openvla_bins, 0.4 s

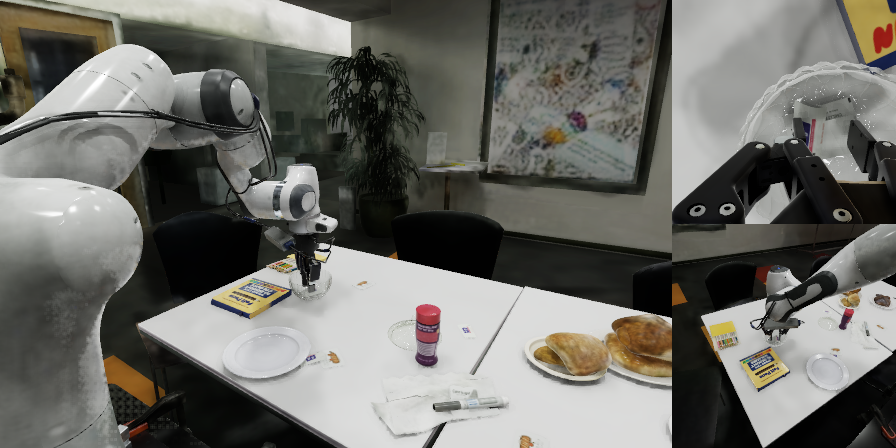R -79 177 1117, 3 96 27, -45 -23 86, 39. Camera 509, -3 -96 -28

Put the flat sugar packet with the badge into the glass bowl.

128 96 114 128 129 128 110
